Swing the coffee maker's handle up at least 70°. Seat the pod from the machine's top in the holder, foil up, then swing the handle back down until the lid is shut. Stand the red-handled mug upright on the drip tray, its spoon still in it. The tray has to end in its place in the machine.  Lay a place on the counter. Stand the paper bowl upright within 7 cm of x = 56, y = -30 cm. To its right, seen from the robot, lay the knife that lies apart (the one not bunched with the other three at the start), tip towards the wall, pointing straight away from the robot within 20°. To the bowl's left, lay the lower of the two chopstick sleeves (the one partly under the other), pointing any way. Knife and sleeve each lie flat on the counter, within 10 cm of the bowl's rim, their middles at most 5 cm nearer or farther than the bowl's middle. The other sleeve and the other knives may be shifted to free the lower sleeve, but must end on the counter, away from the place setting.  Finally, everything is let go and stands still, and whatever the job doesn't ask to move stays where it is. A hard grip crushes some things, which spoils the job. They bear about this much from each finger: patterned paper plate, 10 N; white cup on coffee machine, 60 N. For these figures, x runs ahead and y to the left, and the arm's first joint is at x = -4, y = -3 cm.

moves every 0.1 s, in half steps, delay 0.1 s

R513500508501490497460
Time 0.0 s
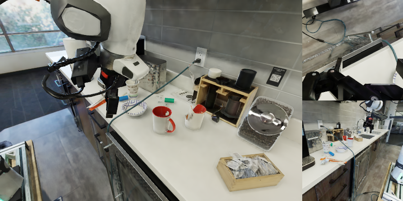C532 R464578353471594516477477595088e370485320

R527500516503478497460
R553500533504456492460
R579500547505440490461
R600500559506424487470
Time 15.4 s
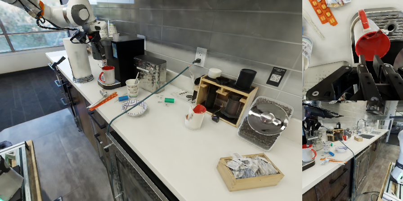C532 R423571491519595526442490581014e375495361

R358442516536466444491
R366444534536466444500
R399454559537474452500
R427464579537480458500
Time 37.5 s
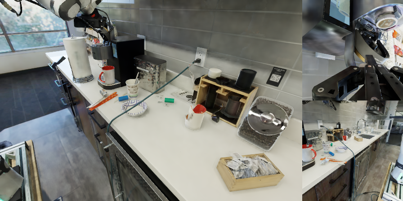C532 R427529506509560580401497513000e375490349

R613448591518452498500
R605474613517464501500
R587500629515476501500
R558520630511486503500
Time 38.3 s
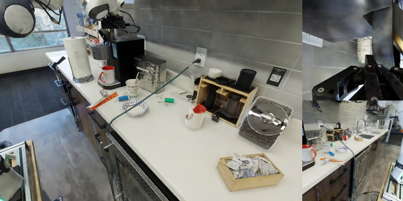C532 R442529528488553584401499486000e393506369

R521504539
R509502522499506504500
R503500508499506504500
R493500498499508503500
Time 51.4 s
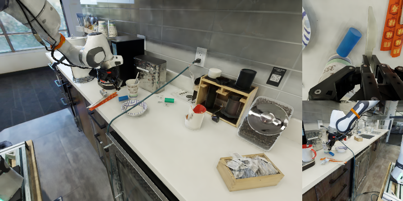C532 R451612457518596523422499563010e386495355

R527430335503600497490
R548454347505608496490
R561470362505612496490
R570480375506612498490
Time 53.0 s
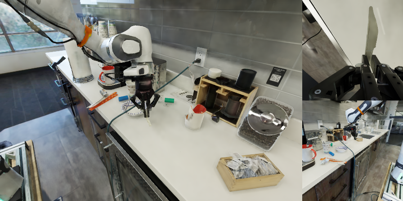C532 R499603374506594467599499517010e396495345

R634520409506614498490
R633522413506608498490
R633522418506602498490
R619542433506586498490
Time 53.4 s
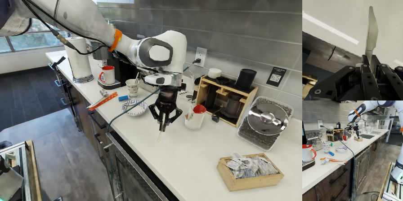C532 R515605355488594469591498460010e411507348

R607560448506574498490
R585580470508554497490
R567592486508540497490
R547586503508524497490
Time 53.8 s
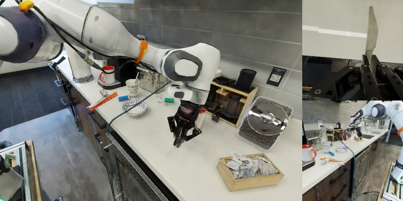C532 R527613343478594474570497429010e426522347

R532572513508514497490
R523550518509506497490
R522532520509504495490
R523522518511502494490
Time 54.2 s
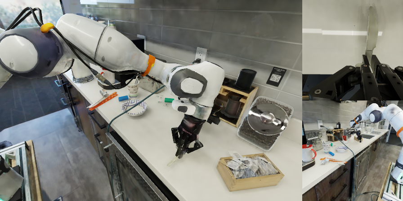C532 R529625342474593474565497424010e431530347

R523520518513502494490
R523520518513502494490
R523520518512502492490
R524518515510500492490
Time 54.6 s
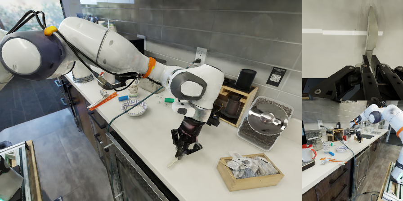C532 R529627342474593475564497423010e432532347

R522516516511500494490
R520512515511500494490
R520510516513500494490
R522506516513500494515
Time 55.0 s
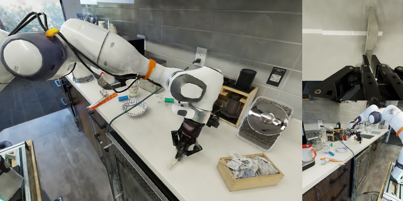C532 R529628342474593474564497423010e432532347

R522506516513500494515
R520506516513500494515
R520506516513500494507
R516504511509500495500
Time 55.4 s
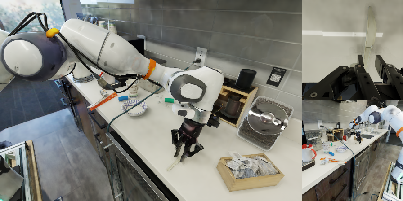C532 R530629343475594476564497423025e432532347

R511504507508500497500
R506502504
R503502503
hold
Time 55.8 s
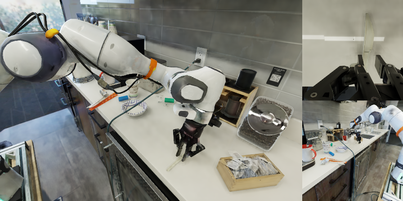C532 R532629344477595479563498422025e432533347

hold
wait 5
R500474500
R498450501
R492428507500486500508
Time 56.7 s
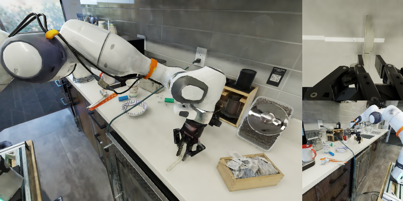C532 R532628344477595480564499423025e432532346

R481414513500472500508
R463412529501446497506
R447418543501424496500
R431426559502404493500
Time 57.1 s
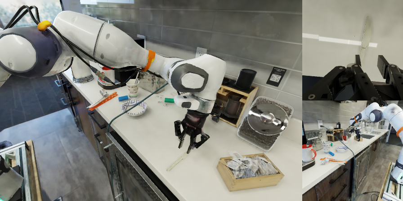C532 R534619347483596478576498435033e429527347

R417432566504394492500
R406440567509388489500
R401448564513386487500
R399462559518384484500
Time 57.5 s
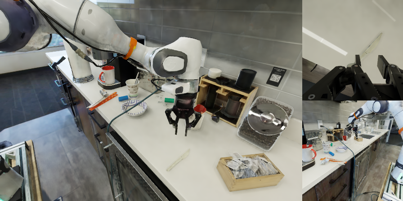C532 R531609359502597477598493481033e417512349

R398476555521386480500
R398486553524386477500
R399492552526386477500
R403494551528394478500
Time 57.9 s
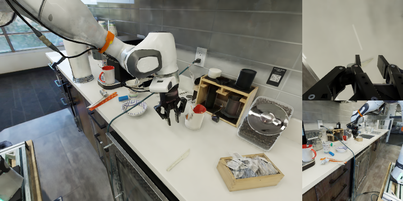C532 R524606370522597495591481537033e404499343

R420494531522420484500
R429492526518428484500
R441492520513444487500
R442496528517440488500
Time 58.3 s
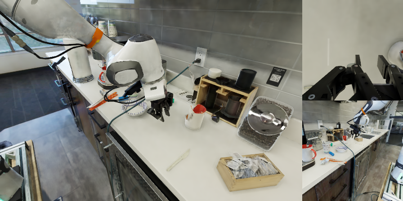C532 R517605377528594518565467568033e397494337

R448498526516448491500
R447502530520438491500
R451502525516448492500
R442508536527432497500
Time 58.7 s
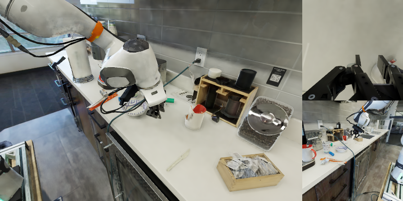C532 R512605382526590535542457580033e395493335

R434512549537418503500
R432514561547402508500
R444516565551396508500
R454522566552398510500
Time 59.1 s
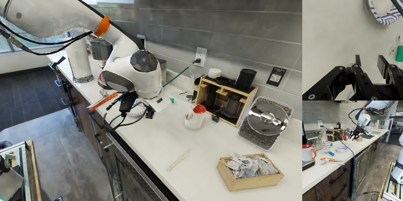C532 R503606390505582557509442581033e399494334

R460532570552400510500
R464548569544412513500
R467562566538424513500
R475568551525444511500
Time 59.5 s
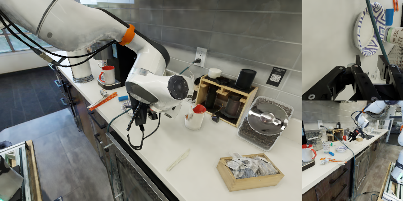C532 R496608399470565570477424560033e413504333

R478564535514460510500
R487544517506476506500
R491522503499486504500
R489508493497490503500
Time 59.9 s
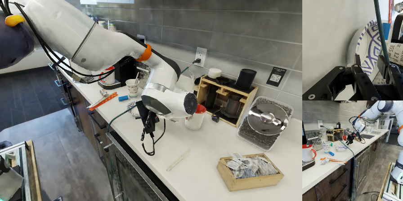C532 R494617406455556570469417547033e424515334

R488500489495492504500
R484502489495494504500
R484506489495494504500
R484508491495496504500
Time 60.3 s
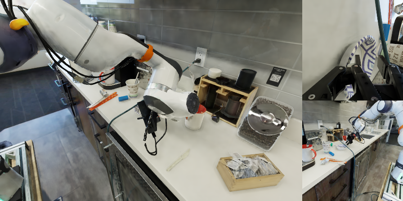C532 R494616406454556569468417546033e425516335

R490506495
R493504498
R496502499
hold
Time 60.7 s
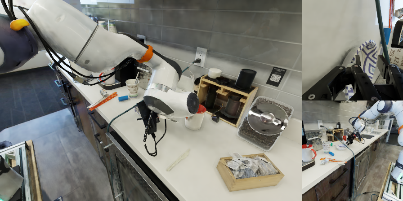C532 R493617405452557567467418546033e425516335

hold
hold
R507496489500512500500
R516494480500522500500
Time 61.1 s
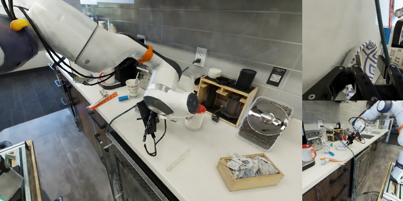C532 R492617405452557567468418547033e425516334

R533494466500538500500
R547492457501552497500
R549494463501554497492
R543498471501554497492
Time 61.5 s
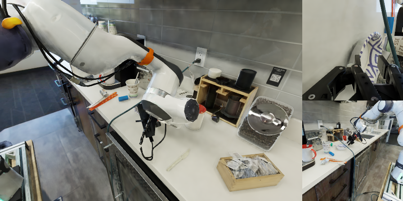C532 R498618401462556574477417551033e424515332

R522508497499540498494
R506518517499528498500
R494524532497516499500
R489526542497510497500
